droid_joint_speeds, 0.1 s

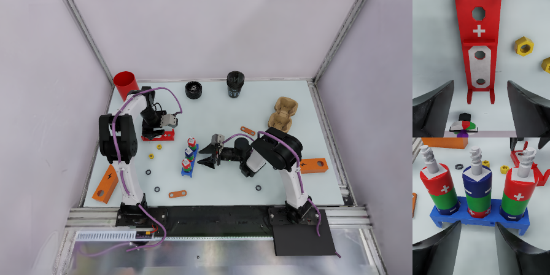R joints 41 123 36 83 -43 0, 247 69 67, 9 99 -5, 99 -9 -4, 46. L joints -3 118 90 -61 9 88, 389 300 57, 1 -16 -99, -100 0 -1, 71. Camera -183 30 969, 51 1 -86, 0 -100 -2

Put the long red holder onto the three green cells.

[-0.01, 0.00, -0.01, 0.04, -0.01, 0.00, 0.48, 0.00, 0.00, 0.00, 0.00, 0.00, 0.00, 0.18]
